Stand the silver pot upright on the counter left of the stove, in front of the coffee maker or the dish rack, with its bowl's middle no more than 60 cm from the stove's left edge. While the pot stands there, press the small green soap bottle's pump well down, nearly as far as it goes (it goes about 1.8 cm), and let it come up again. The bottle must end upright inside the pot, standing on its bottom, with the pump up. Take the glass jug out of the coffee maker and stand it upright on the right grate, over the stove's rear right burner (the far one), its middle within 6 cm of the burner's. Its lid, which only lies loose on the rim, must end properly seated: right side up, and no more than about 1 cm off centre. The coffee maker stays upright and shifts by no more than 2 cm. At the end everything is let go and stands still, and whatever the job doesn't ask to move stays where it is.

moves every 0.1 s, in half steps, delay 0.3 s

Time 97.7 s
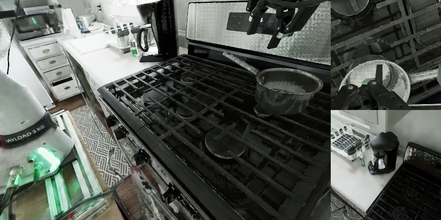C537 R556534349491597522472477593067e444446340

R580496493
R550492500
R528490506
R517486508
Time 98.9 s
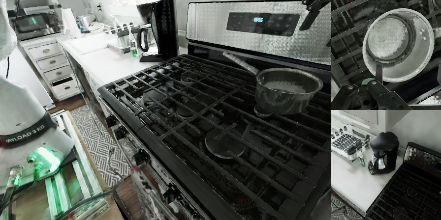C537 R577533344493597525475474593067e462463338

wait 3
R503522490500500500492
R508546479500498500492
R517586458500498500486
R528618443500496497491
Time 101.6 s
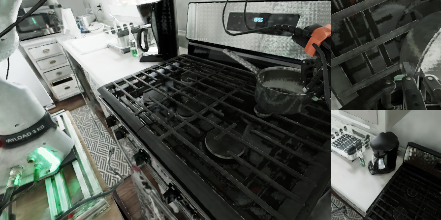C537 R581571337493596525473474593007e470476336

R500492500
R501492498
R501494498
R497484500
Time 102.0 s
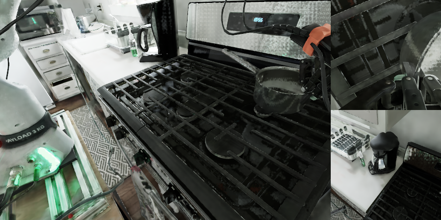C537 R580570338492596525473474593007e470476336

R493472502
R485448506
R477430508
R471422508
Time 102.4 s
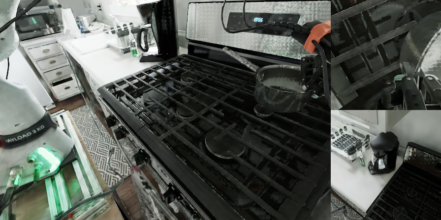C537 R580568338493597525473474593007e469474336

R467422508
R470448503
R477474500496502505494
R482496497495502506494
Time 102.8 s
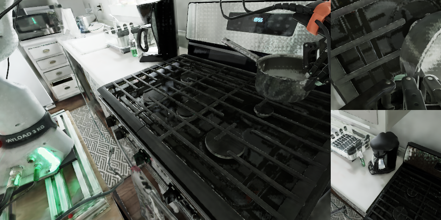C537 R579558339495596526472473592007e466469337

R488506496495502506494
R492508497495502506494
R495504496496502505494
hold
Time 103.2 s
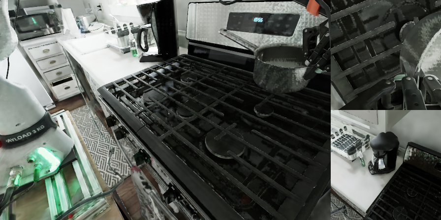C537 R577554340494596526472473592007e463465337

hold
hold
R504500501
R506500502
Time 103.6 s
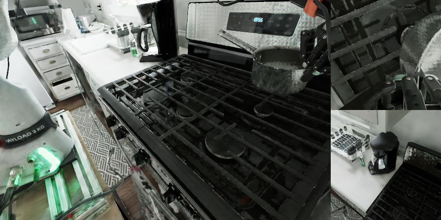C537 R575554339493597525473474593007e463465337

R507498500
R507500500
R506500499
R506502499
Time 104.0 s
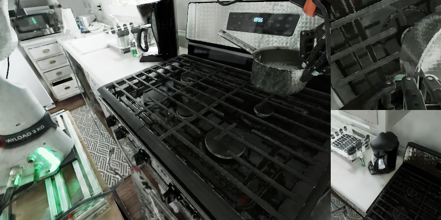C537 R575554339492597525473474593007e463465337

R504504498
R504504498
R503504500
hold
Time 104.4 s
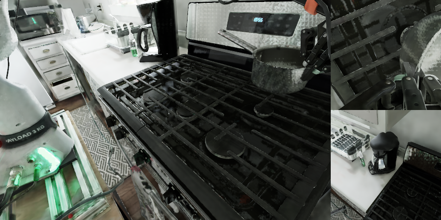C537 R576554339493597525473474593007e464465337

hold
hold
hold
hold
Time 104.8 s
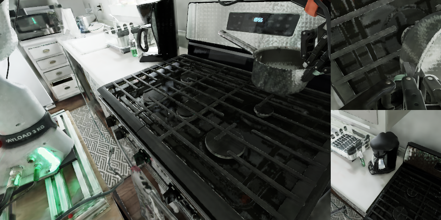C537 R576555339493597525473474593007e464466337

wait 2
R477500518
R455498534500498500494
R417498560500496500494
R385494584498494499494
R355490604500494497494
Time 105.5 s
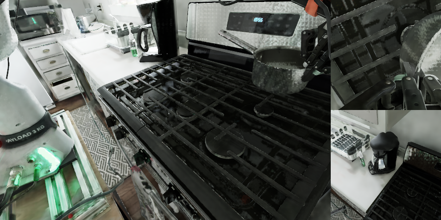C537 R575555340492596525473474593007e463464338

R332486611500494497494
R319486612501494498494
R312488604501492498494
R311490599502492497494
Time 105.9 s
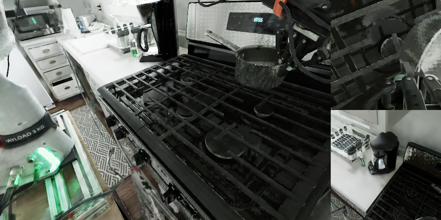C537 R563555355491597524470474592007e454456342

R315492594501494496494
R318492593501494496494
R320494593501494496494
R323494593502494494494
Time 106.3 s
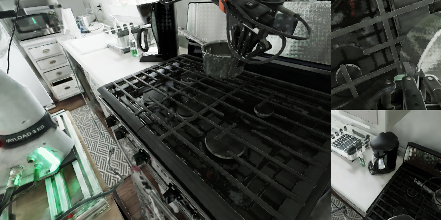C537 R541554373488596524466474590007e439444345

R326494589502494494494
R328494586502494494494
R331494586502494494494
R335496584502494494494
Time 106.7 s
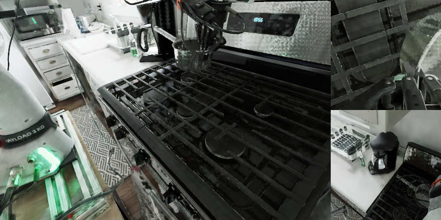C537 R519553390487596523462474589007e425436344

R338496583502494494494
R340498583502494494494
R342498584502494494494
R345498584502494494494
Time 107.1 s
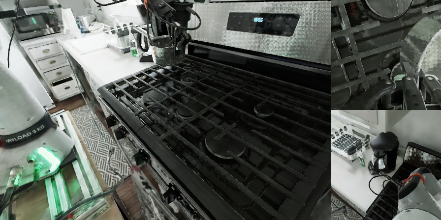C537 R497552407486596523458473587007e414433341

R346500585504496495494
R351502586504496495494
R354502585505498496494
R357504588505498496494
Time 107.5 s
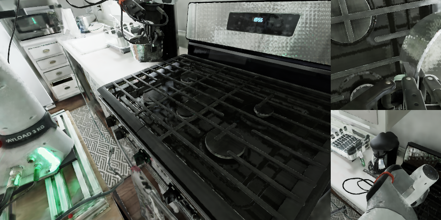C537 R474552423486597521454475585007e406431341

R358506589507498498494
R363510593507498498494
R366514595
R373522603
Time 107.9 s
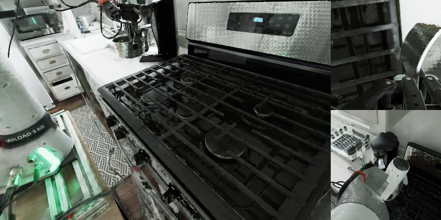C537 R452552440486597520450476583007e401431342

R380526610504500501494
R389530622
R396536629
R401542636
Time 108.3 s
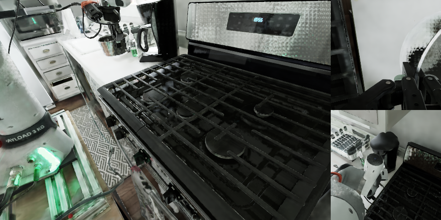C537 R431552455486597521449475582007e400432347

R403546640
R402548644
R401550646
R399550649
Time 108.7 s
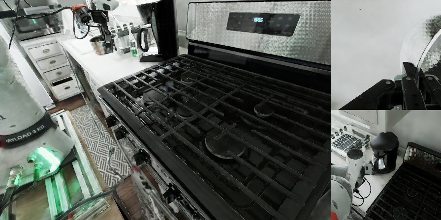C537 R413556473486597521448475582007e404435358

R396550649
R403548642
R411548633
R441562596
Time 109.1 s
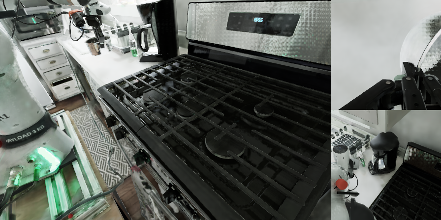C537 R397561493486597521449475582007e407443374

R465574564
R488574533
R500566517
R500554513
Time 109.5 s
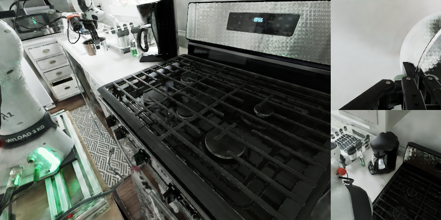C537 R385568508484596522450473582007e406453387

R497544510504498495494
R492528507504498495494
R491518506506498495494
R491510506506498495494
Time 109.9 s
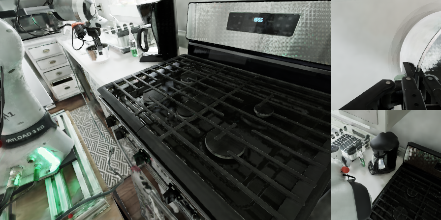C537 R386576510484597520450475583007e407458393

R492506504506498495494
R493506502505496496494
R494506501505496496494
R496506499
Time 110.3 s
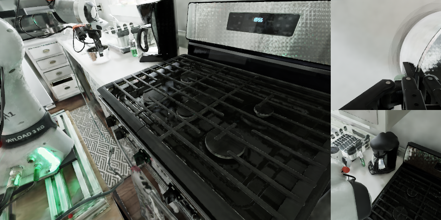C537 R386578510485597520450475583007e406459394

R495506496
R499506494
R500504493
R503500492
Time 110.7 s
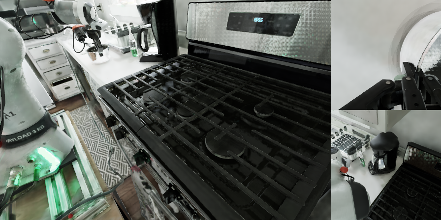C537 R385578511486597522450474582007e405460394

R504498495
R504496495
R504496495
R501496496
